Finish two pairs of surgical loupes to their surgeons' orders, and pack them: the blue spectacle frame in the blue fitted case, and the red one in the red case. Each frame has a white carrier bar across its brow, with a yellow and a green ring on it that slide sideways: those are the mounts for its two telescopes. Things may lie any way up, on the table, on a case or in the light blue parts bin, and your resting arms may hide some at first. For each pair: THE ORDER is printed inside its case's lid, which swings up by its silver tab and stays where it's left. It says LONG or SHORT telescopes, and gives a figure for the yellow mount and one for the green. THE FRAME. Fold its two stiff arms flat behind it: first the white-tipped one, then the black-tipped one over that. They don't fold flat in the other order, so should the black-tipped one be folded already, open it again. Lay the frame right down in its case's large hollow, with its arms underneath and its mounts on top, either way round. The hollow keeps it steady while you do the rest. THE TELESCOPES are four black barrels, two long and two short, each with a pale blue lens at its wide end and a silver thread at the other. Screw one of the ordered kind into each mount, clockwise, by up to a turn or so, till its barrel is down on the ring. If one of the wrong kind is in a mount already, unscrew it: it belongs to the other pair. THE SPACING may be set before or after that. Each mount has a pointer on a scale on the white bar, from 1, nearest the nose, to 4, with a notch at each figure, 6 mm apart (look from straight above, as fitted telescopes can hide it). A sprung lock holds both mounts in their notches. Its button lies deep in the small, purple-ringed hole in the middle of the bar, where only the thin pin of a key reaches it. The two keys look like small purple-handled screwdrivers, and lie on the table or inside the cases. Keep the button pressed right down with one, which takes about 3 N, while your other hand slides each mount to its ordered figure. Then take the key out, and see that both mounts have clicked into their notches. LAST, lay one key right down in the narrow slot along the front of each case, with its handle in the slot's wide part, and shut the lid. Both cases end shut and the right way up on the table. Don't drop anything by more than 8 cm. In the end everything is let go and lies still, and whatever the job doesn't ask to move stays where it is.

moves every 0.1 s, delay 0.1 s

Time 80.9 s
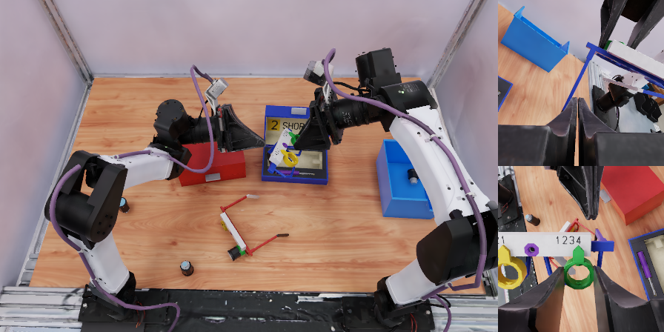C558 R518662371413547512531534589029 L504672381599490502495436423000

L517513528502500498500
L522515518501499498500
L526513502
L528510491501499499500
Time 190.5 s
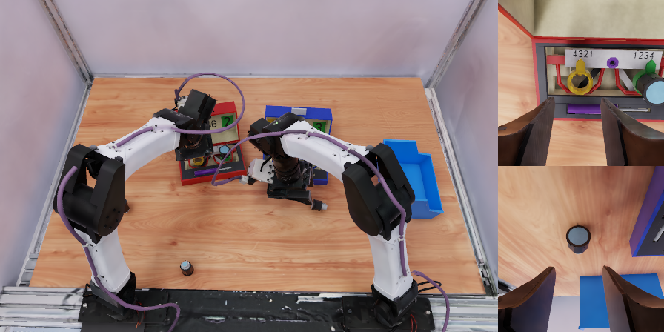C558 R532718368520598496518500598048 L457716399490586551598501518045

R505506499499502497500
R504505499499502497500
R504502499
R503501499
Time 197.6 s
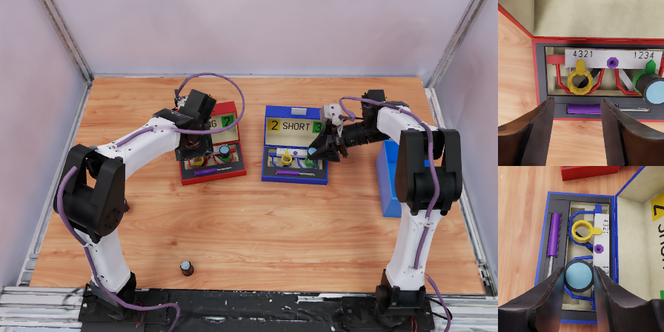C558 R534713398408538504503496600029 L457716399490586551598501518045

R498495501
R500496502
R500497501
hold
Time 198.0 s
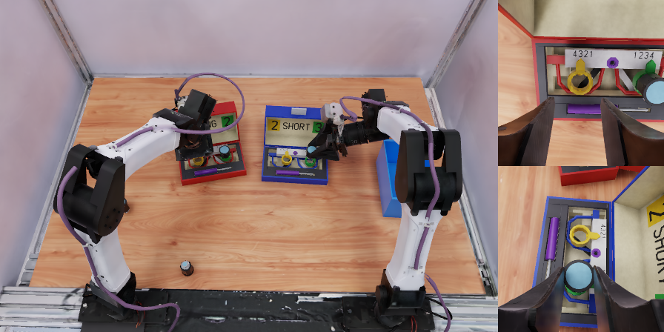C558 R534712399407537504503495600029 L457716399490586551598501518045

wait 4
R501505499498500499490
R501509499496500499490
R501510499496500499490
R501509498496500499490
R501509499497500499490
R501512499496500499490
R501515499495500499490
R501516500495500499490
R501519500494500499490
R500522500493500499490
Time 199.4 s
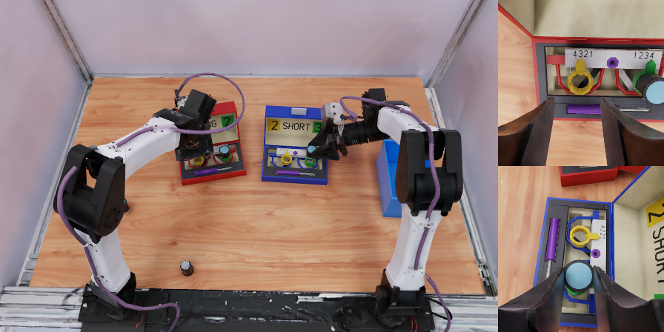C558 R534712399407537504503495600029 L457716399490586551598501518045

R500522500493500499490
R500518501494500499490
R501514501496500499490
R501512501496500499490
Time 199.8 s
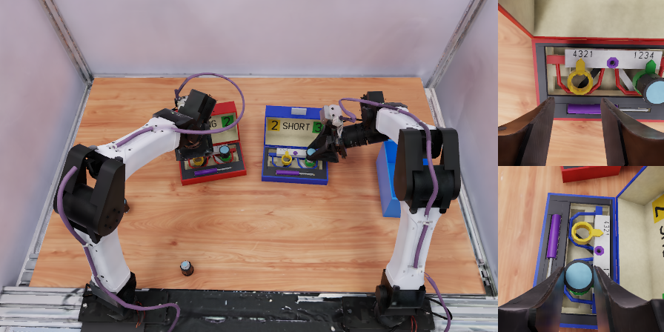C558 R534714398407537503503498600029 L457716399490586551598501518045

R501512501496500499490
R501512501496500499490
R501511500497500499490
R501508500
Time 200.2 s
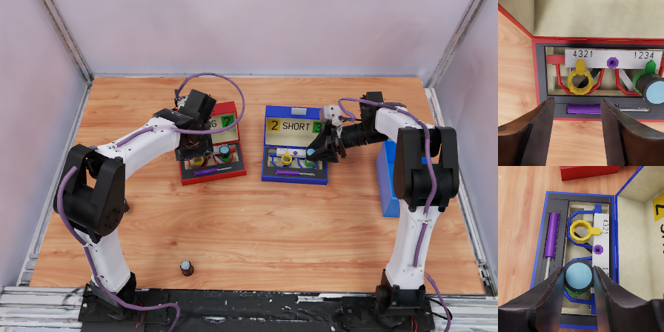C558 R533716399407537503502499600029 L457716399490586551598501518045

R501506499
R501506499
R501506499
R501505499
R502505499
R501505499
R501505499
R501505499
R501505499
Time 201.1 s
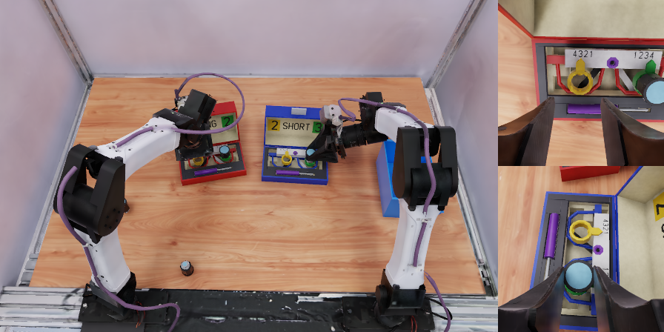C558 R533716399407536503503500600029 L457716399490586551598501518045

R501505499
R501506499
R501506499
R501506498
R501504501502502498490
R501502504504504498490
R502503505504509497490
R502503505504513496490
R501502506504517496490
R501501507502521496490
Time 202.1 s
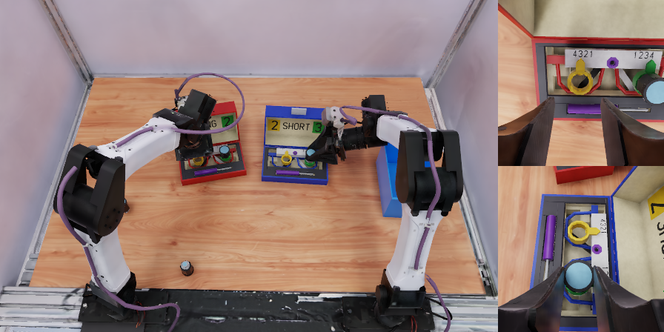C558 R533716399407534513512496599029 L457716399490586551598501518045

R501500509501525496490
R502499510500528497490
R502498511499531498490
R502497511499532500490
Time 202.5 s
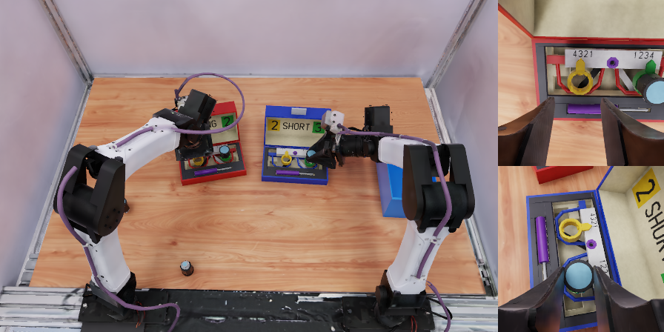C558 R534717399412536530530495595029 L457716399490586551598501518045

R500493510499533502490
R501493509500534503490
R502492509501534503490
R502492508501534503490
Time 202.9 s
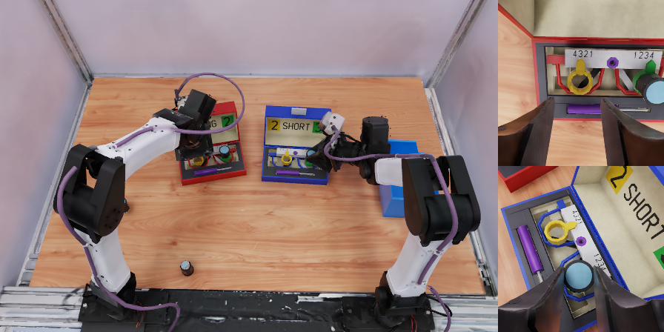C558 R534717400423536553555496583029 L457716399490586551598501518045

R503491507501534503490
R503491507502535504490
R504490506502535504490
R504490506503534504490
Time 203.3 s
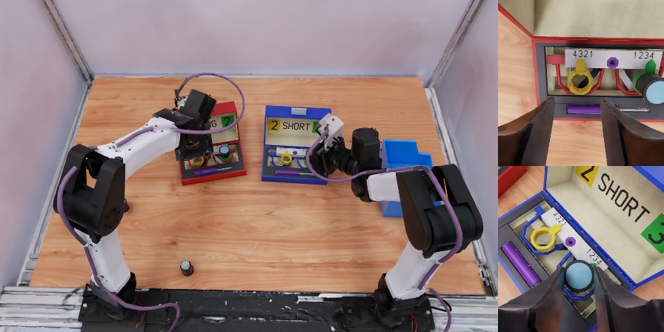C558 R534717401444537574579496561029 L457716399490586551598501518045

R505490504502534504490
R506492502502534505490
R507495499501530504490
R508498497500525503490
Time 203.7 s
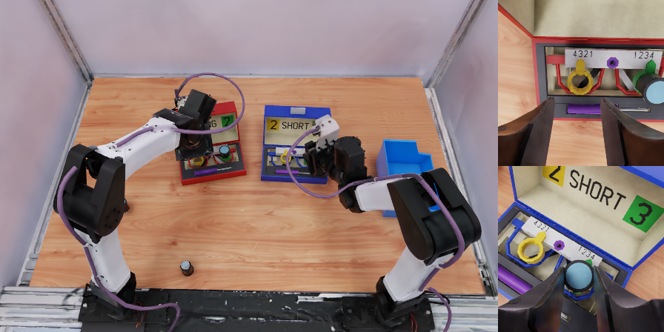C558 R535717402467537587593495537029 L457716399490586551598501518045

R509501495498522502490
R509505493497520502490
R509505493497515501490
R509505494497519501490
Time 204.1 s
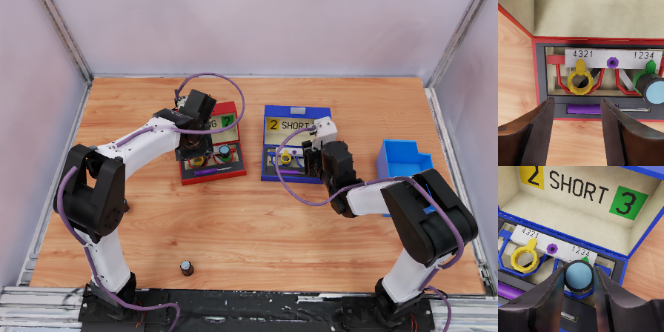C558 R535717401480537591597496523029 L457716399490586551598501518045

R509505494498523501490
R509505494498529500490
R510506494499531500490
R510506494499532500490
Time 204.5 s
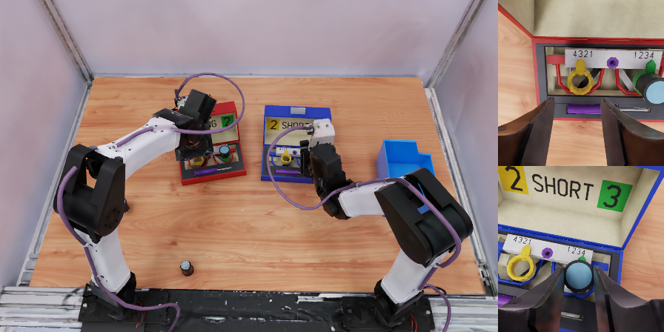C558 R536717401498536593600495504029 L457716399490586551598501518045

R511505494499533501490
R512504493499533501490
R512504493499533501490
R512503492500533501490
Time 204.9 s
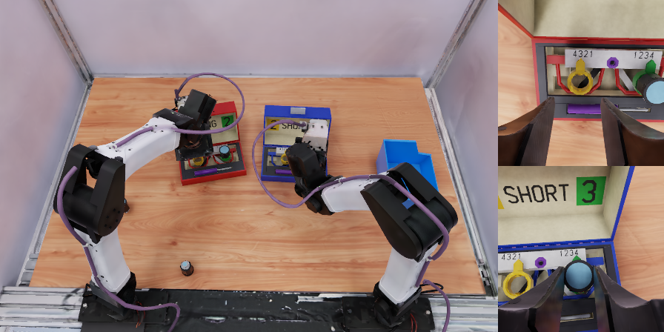C558 R536717401528536589596495473029 L457716399490586551598501518045

R512502492501533501490
R511501491502531501490
R511501490502529501490
R511501490502525501490
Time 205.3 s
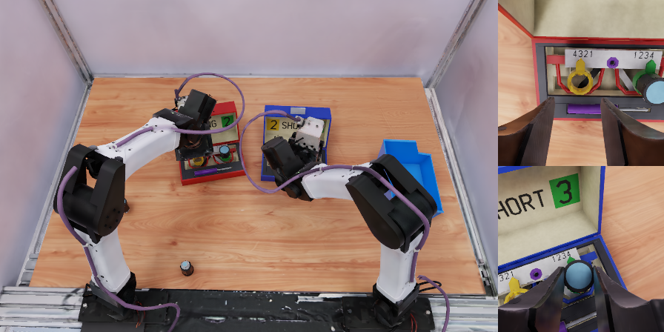C558 R537717402551535579585494448029 L457716399490586551598501518045

R511500490502522501490
R507501492503515503490
R504502494503510504490
R503503495503505504490
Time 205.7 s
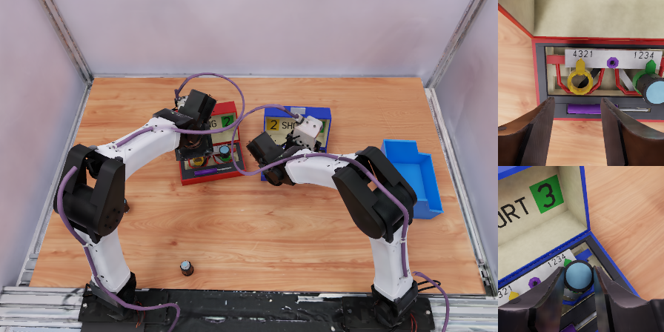C558 R537717401560535572577497436029 L457716399490586551598501518045

R502503496502503503490
R501503496
R501503496
R501503496
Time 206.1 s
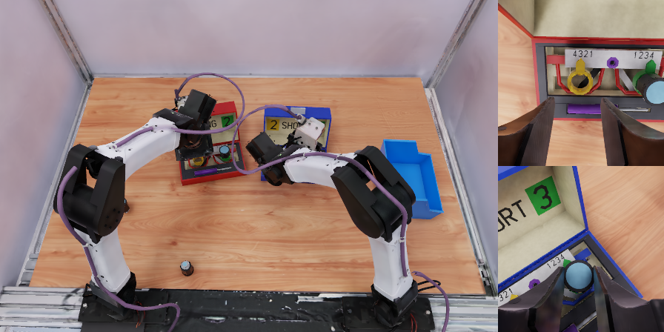C558 R537717401561535571576499435029 L457716399490586551598501518045

R501503497
R501503497
R500500500
hold
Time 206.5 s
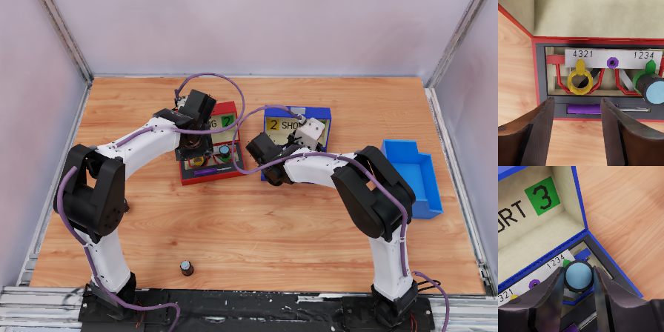C558 R538717401561535571576500435029 L457716399490586551598501518045

hold
hold
hold
hold
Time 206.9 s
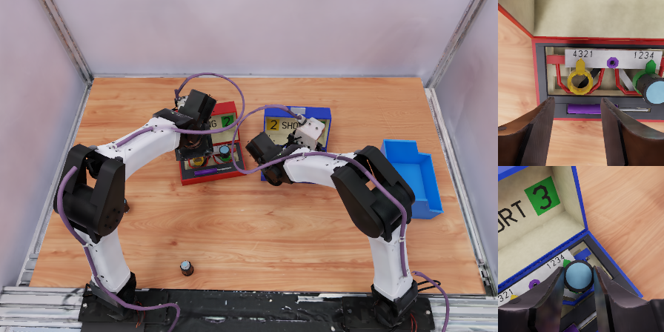C558 R538717401561535571576499435029 L457716399490586551598501518045

hold
hold
R500500500500500500527
R500500500500499500527
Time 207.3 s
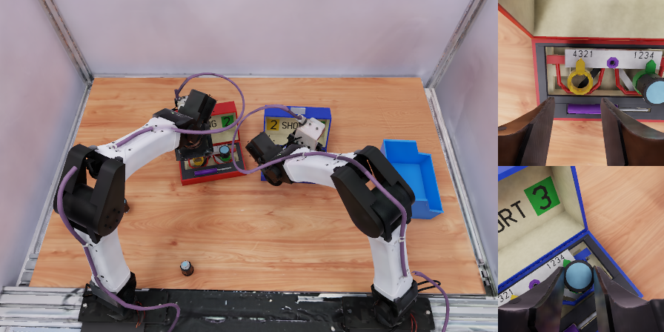C558 R538718401561536570576499435043 L457716399490586551598501518045

R500499500500499500523
R500494502
R500492502503500500500
R500492502503500500500
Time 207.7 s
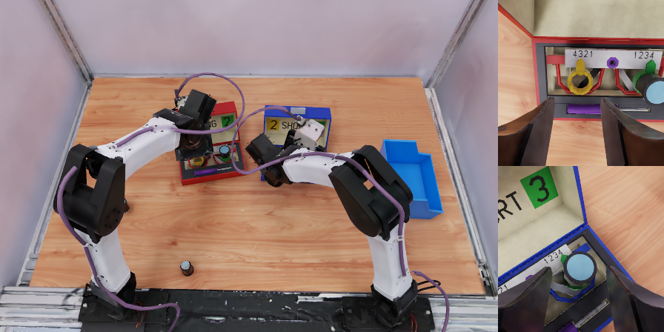C558 R537720400561537570576498435055 L457716399490586551598501518045

R500492501503500500500
R501492501
R502493501
R503484499501501498500
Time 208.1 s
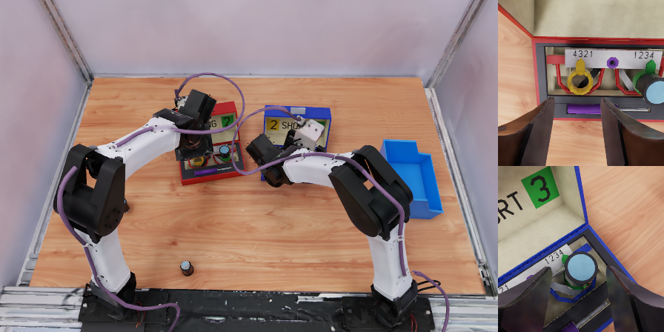C558 R537720401560537571576498436055 L457716399490586551598501518045

R505477497499501497500
R505471496499501497500
R503467498
R503466495493498496500
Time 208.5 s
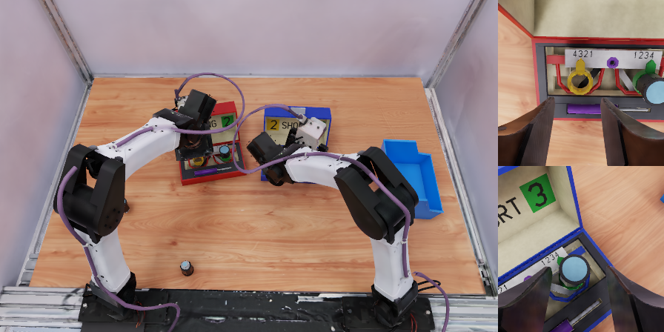C558 R538715399561537570576497436055 L457716399490586551598501518045

R504468489485495495500
R508465478473489490500
R510461469463484487500
R510465467456479484500
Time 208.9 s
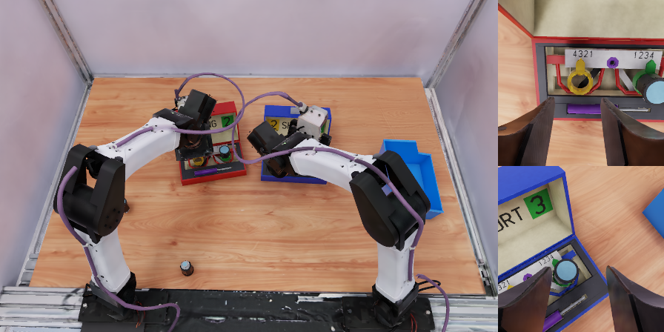C558 R539702395557545568581479445055 L457716399490586551598501518045

R510471468451476483500
R509486474448473483500
R507497478446471483500
R504505482447468485500
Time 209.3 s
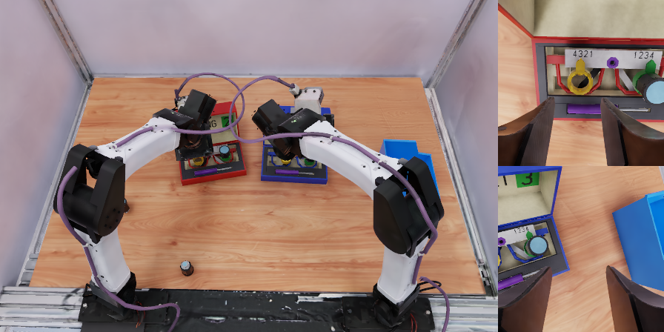C558 R541692390551561560585455473055 L457716399490586551598501518045

R500512484447465487500
R498516485448462490500
R497514487450461493500
R496511488453459497500
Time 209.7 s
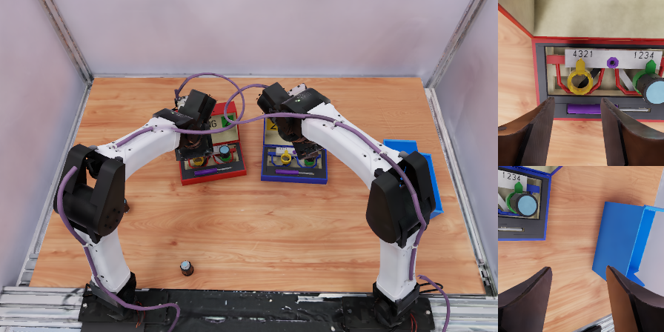C558 R542693388542579544580445522055 L457716399490586551598501518045

R495510489455457499500
R495510488458455503500
R494510489459453505500
R493509489462452509500
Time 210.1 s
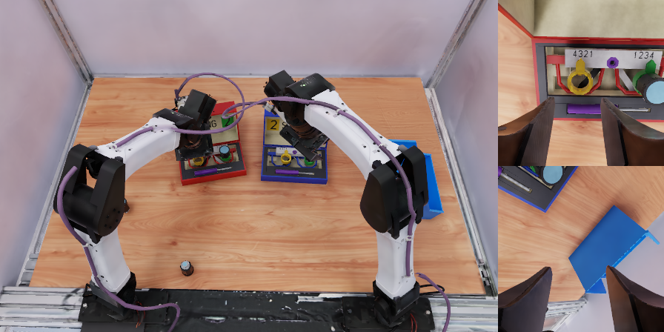C558 R542693387529592527562460568055 L457716399490586551598501518045

R491509490464451512500
R490509490468450516500
R489509490470449518500
R485515497475448522500
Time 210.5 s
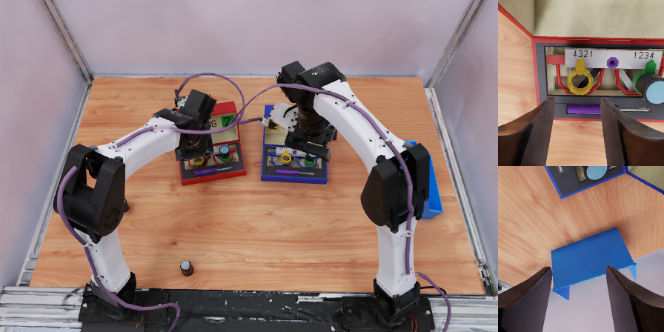C558 R543693387509599509522490597055 L457716399490586551598501518045

R480519505480448525500
R473533520486448529500
R468544534490449531500
R467546535494456530500
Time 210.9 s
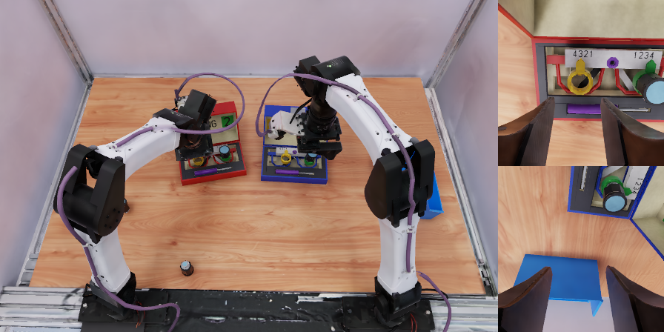C558 R541701393488599495477502597055 L457716399490586551598501518045

R467543533496462528500
R476527515496474520500
R483512502495484513500
R487503495495492509500
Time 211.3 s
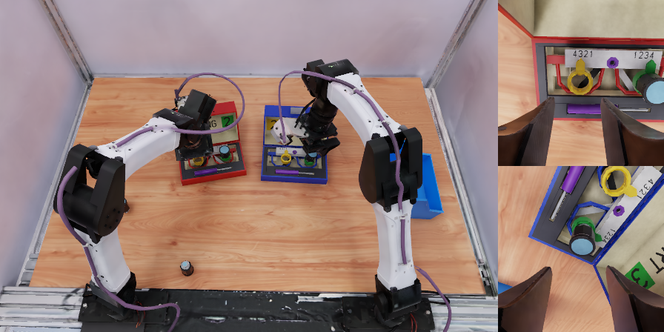C558 R537710400478597489454499589055 L457716399490586551598501518045

R489501494494497507500
R490502493494499507500
R491502493494500506500
R491503492493500506500
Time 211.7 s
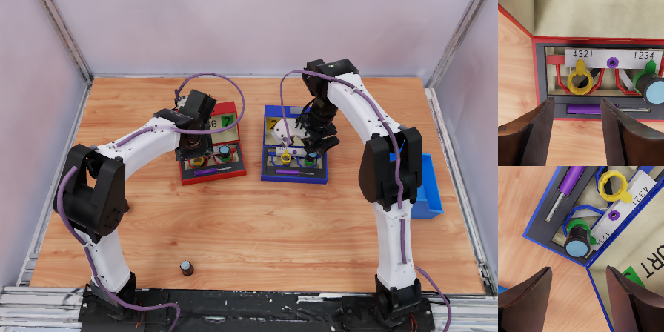C558 R537710400477597490451498587055 L457716399490586551598501518045

R491503492493501506500
R492503493494501505500
R494504495495501504500
R497504496496501503500
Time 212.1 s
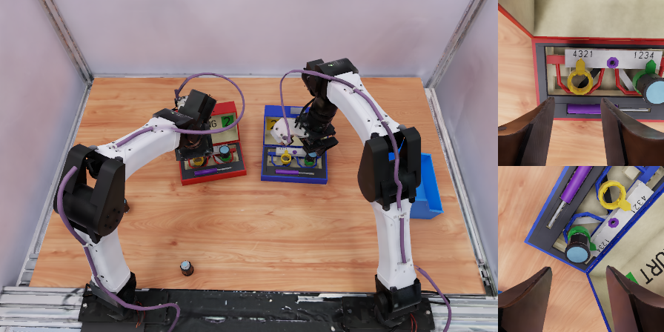C558 R535710398473595485451500587055 L457716399490586551598501518045

R499501498
hold
hold
hold
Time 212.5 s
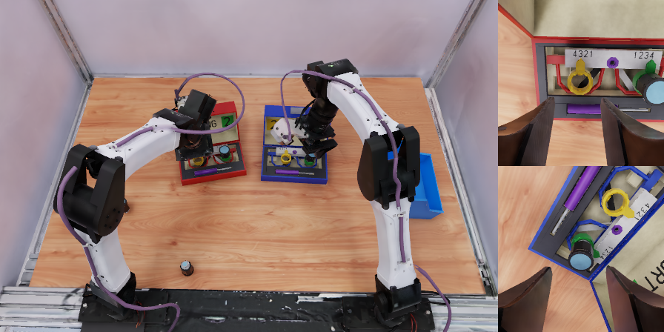C558 R535711398471594483452501588055 L457716399490586551598501518045

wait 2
R499502506502500507500
R497505510504499514500
R498511511504499517500
R499516508504499517500
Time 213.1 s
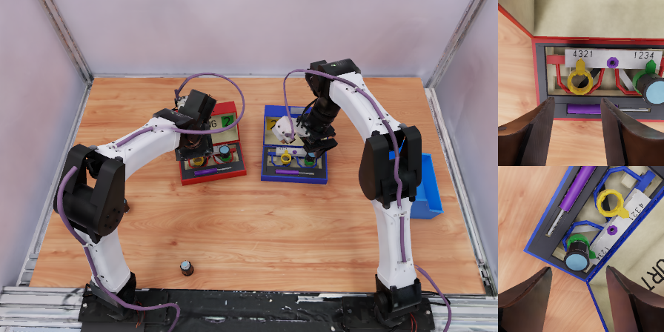C558 R536714399463591483453497588055 L457716399490586551598501518045

R496509506505498513500
R492505505506497508500
R491500505507497504500
R493500503506497502500
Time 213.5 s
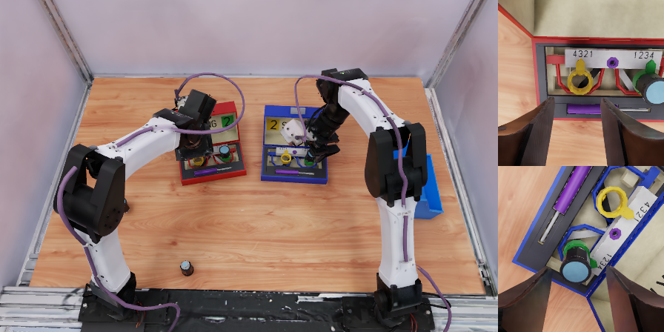C558 R536719401457589484453493588055 L457716399490586551598501518045

R495502500504498501500
R496499499504498501500
R496497496502498500500
R497496492501498500500
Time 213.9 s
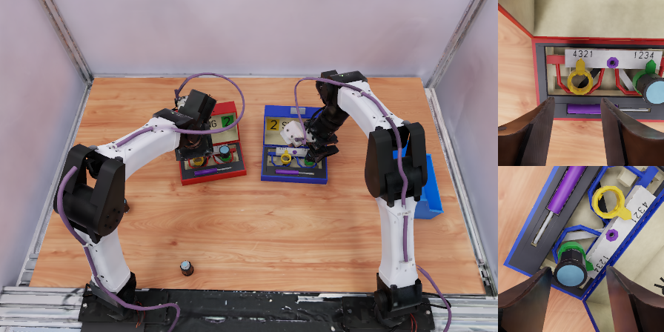C558 R535720401457589485453492588055 L457716399490586551598501518045

R498494490500498500500
R498494490
R498494491
R498493492
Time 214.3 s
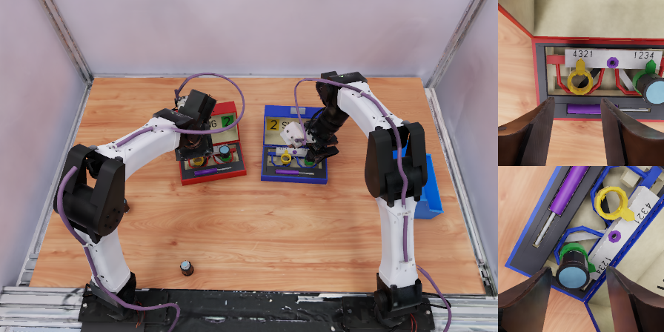C558 R536721400457589484453493588055 L457716399490586551598501518045

R497493492
R497493492
R497493492
R497493494
R497494496
R498498498
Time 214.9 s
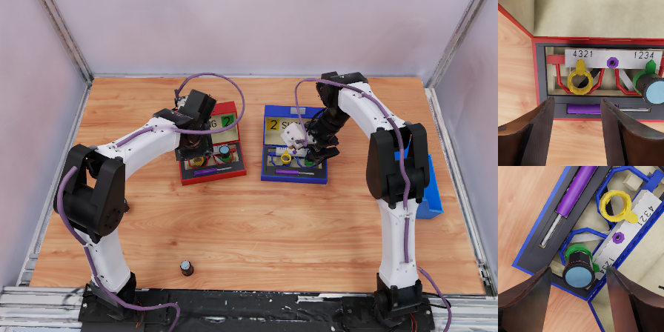C558 R535718399457589485452491587055 L457716399490586551598501518045

R499502498
R500503499
R500502500
hold
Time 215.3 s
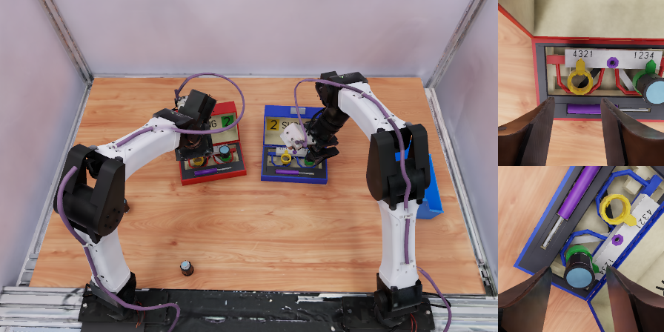C558 R535718398457589484452492587055 L457716399490586551598501518045

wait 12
R500501501499500500460
R500503501499500500460
R500503501500500500466
R500503501500500500483
